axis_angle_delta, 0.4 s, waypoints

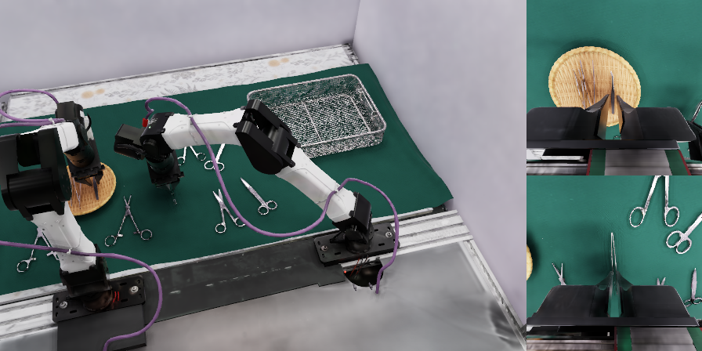R 270 113 30, 43 -3 -90, 4 -100 5, 7. L 329 307 36, 41 5 -91, 11 -99 -1, 17. Camera -510 49 1008, 60 -14 -78, -23 -97 0

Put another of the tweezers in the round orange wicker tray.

right position: -0.4 -0.9 -1.0; rotation: -0.98 0.18 0.02 2.7; gripper: 2.7
left position: 0.1 0.0 0.2; rotation: -0.37 -0.93 0.05 0.5; gripper: 1.6
